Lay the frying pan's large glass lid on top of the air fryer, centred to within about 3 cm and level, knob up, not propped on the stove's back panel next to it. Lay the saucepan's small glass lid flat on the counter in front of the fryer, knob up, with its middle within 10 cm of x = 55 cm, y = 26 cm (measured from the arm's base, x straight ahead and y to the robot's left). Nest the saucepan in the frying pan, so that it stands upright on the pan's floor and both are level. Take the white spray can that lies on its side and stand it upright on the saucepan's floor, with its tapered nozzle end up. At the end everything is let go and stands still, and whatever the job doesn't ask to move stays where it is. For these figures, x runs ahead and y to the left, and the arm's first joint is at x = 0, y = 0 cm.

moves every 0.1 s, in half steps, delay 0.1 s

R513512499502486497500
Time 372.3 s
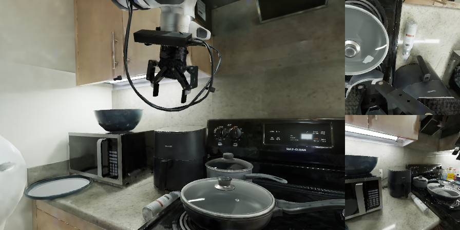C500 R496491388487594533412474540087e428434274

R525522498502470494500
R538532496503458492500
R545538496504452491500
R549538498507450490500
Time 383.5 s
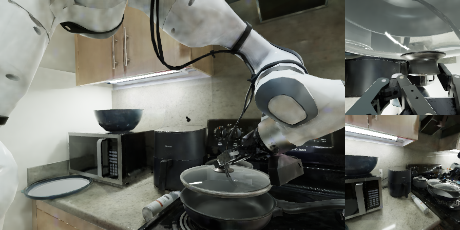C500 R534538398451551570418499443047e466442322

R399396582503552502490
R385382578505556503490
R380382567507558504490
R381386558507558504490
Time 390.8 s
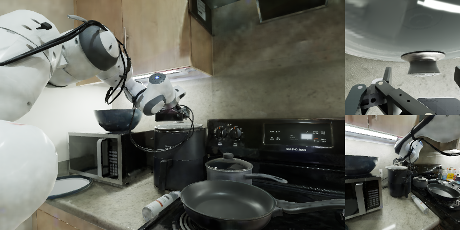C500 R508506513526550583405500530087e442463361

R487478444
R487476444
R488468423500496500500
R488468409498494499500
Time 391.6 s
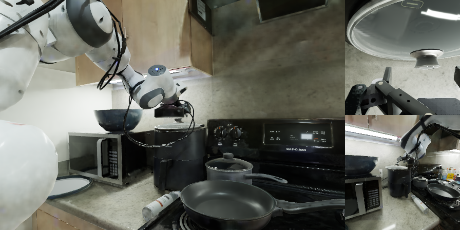C500 R508502499525553581404499529087e442452350

R506480399498490499500
R508482396497488501500
R510486397496486499500
R516490396494486501500
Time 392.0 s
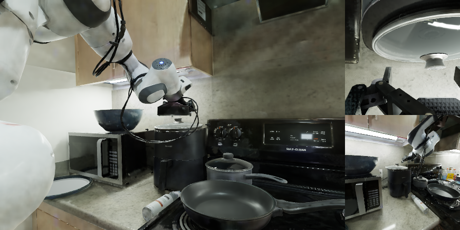C500 R513501485522555581404500527087e444444339

R520492396492486502500
R519494402492486502500
R527502408487486501500
R535508413483486501500
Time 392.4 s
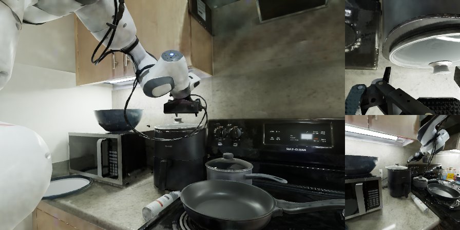C500 R518502471517559578403498523087e446439331

R539512423483488501500
R547518432482492502500
R551524440479496503500
R553524448479496503500
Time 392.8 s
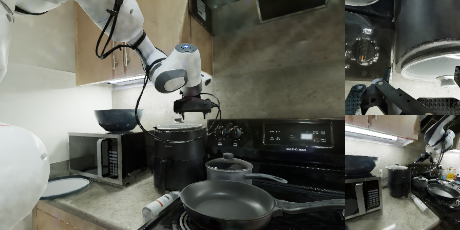C500 R525506461514567573402499519087e448438326

R558528459476498504500
R566534469473500504500
R576536478471500505500
R586540489471500505500
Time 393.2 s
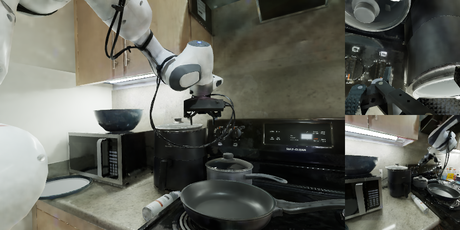C500 R533514451510579561402499518087e451439327

R591542495470502502500
R590542501473502501500
R572530511480500501500
R562524514483500501500
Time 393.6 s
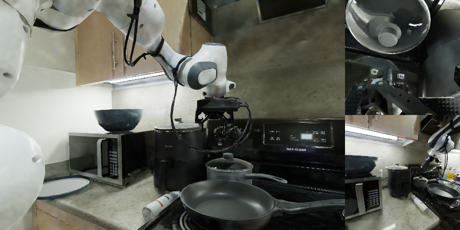C500 R544521446508588547402498520087e455443333

R555518514486500500500
R551512514486498500500
R545508515488498500500
R542506516491498499500
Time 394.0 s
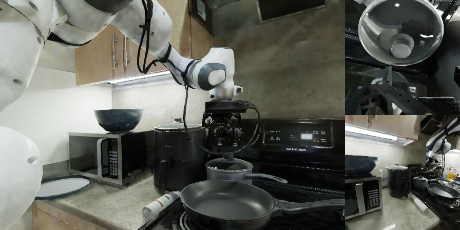C500 R550526445507592539402499520087e459447339

R537504517494498498500
R532502516496498499500
R530500517496498499500
R528500516
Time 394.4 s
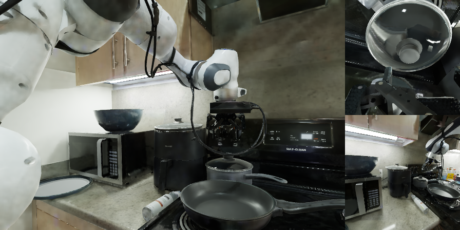C500 R553528444506593535402499521087e461450342

R528500516496498499500
R522498517
R518494519
R515490522
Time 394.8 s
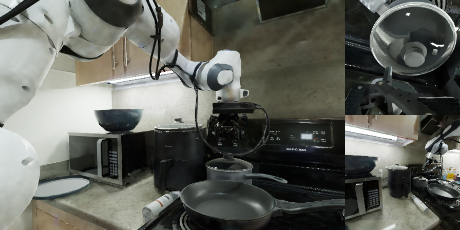C500 R555529443506594532402499521087e462451343

R513490520
R510490518
R506494513
R501496510
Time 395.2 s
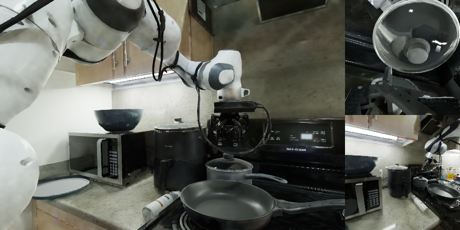C500 R557528445507594532402500520087e464453344

R498498506
R496500502
hold
hold
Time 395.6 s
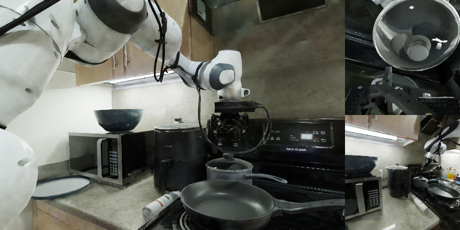C500 R557528446507594533402500520087e464454345

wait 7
R497524508
R499550516
R502568525
R509578530
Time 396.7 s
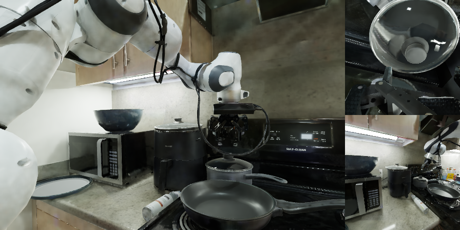C500 R556531447505594532402499520087e464454345

R514576530
R516568527
R516552523503500495500
R516542520503498495500
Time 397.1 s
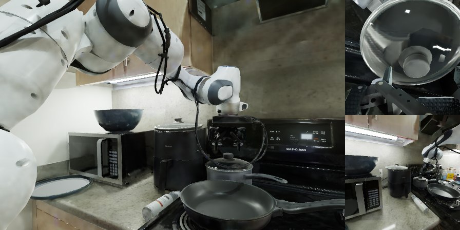C500 R556543450505595532402498521087e466458349

R515524517505498496474
R515512514505498496474
R514502512503498495477
R514498512503496495488
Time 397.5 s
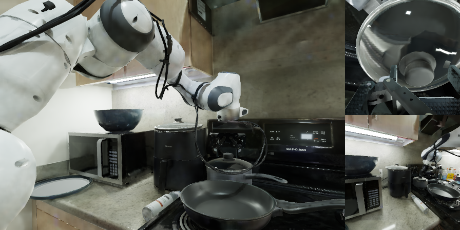C500 R556547450505595532402498521064e467460350

R511498512503496495500
R511498512503496495500
R510500511
R509502508
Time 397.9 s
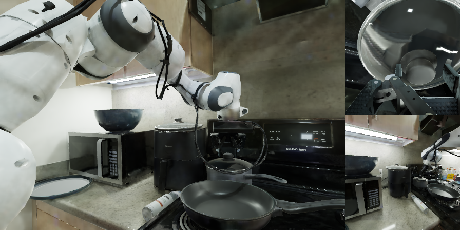C500 R557546451506594533402499520061e467460350

R506504506
R505502503
hold
hold
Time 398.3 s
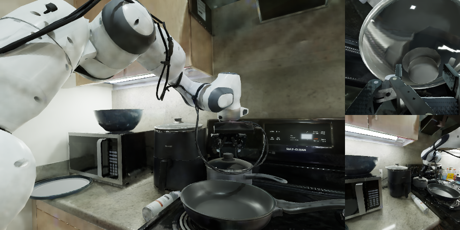C500 R558547452506594533402500519061e467461351

R498498499500502500460
R498500499500502500460
R497500498500502500460
R497500498500500500460
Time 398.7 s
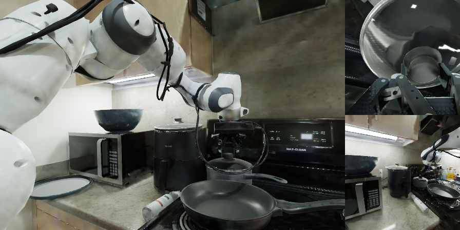C500 R558546452507594534402500519045e467461351

R497500498500500500460
R497500498500500500460
R498500496500500500460
hold
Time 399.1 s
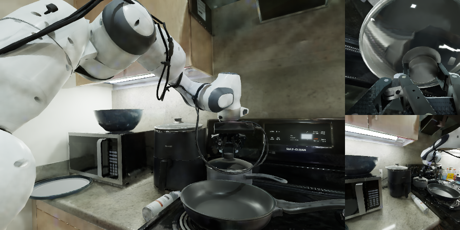C500 R558546452507594534402500519042e467461351

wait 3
R494486494
R492472490
R488452485
R485434483
R484416480
R480406475
R480424475
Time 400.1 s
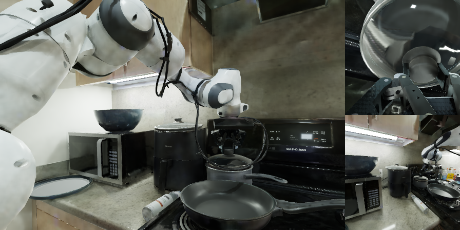C500 R557539452507593536402500519042e466458349

R484446477
R487468480494504501490
R491480485494504501490
R491484485493504500490
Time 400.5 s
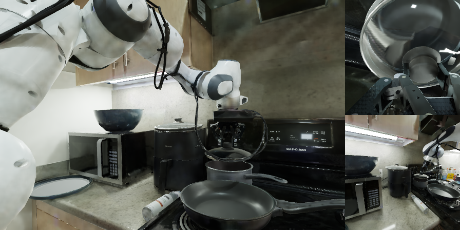C500 R556535451506593536402499518042e465456347

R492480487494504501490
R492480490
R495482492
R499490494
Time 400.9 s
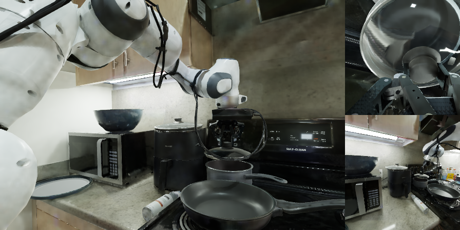C500 R555532450507594534402500520038e465455346

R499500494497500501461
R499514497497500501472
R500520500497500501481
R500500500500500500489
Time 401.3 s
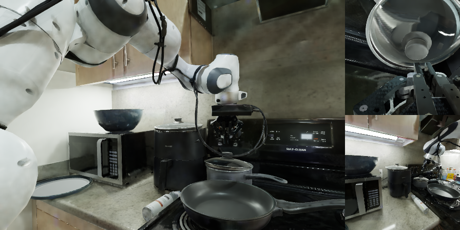C500 R555531449506594534402499520001e464454345

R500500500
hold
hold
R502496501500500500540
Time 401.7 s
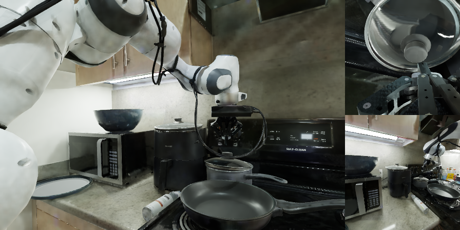C500 R555531448506594534402499520000e464454345

R502496501500500500540
R502496501500500500540
R502496501500500500540
R502496501500500500540
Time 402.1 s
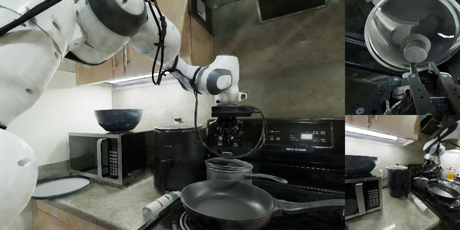C500 R555531448506594534402499520027e464454345

R502496501500500500540
R502498501500500500540
R502498501500500500537
R502500501500500500528
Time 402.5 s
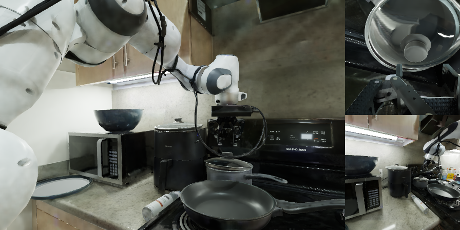C500 R555531448506594534402499520065e464454345

R502500501500500500518
R502500501500500500509
hold
hold
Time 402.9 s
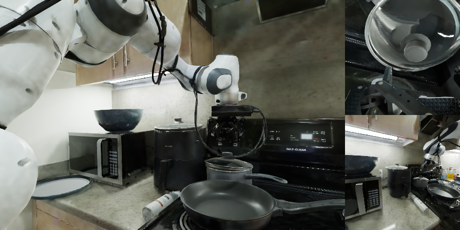C500 R555531448506594534402499520087e464454345

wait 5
R504522505
R506540509
R508550510
R508554513
R511550517
R512540518505500496500
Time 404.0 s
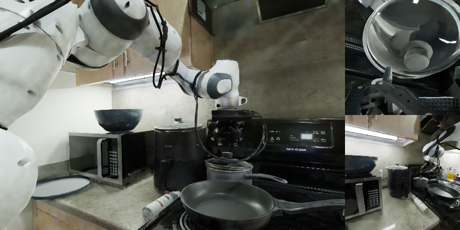C500 R555537448505595531402499520087e465456347

R510532518507498497500
R508524517507498497500
R508522517508498498500
R508522517508498498500
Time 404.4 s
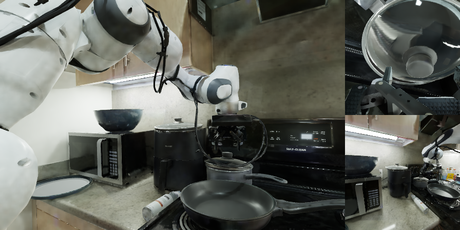C500 R555541449506595530402500521087e465457348

R506524516508498498500
R505526518508498498500
R503520517507498500500
R505516515507498500500
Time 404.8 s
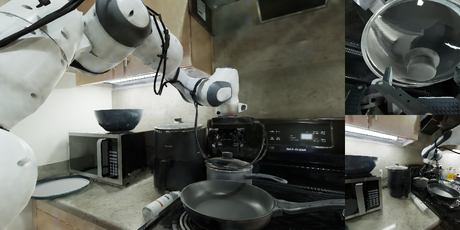C500 R556543449507595530402500521087e465458349

R505510515507498500500
R505508515510498499500
R505506515510498499500
R505508515510498499500
